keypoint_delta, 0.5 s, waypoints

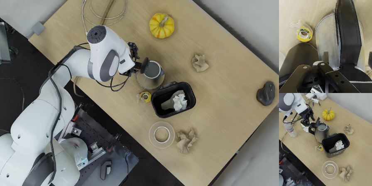R -18 1155 244, 34 93 -9, 27 -1 96, 62. Camera 1354, 0 99 10, 100 0 0

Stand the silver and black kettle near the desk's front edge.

R514535501501499503497501495
